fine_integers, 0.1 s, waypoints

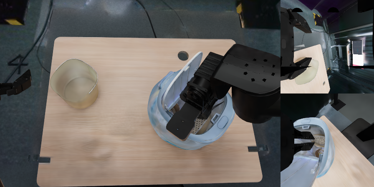R 338 -206 195, -2 -24 -97, 62 76 -20, 14. L 487 350 196, 79 -20 -58, -26 -97 -2, 108. Camera 162 4 838, 34 -6 -94, -2 -100 5
33777,-20581,19519,9996,28924,-3622,1372,48663,35034,19637,26750,-3685,13886,10780

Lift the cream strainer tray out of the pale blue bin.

33229,-20705,18451,9763,28769,-4265,1400,48663,35035,19637,26750,-3685,13886,10780
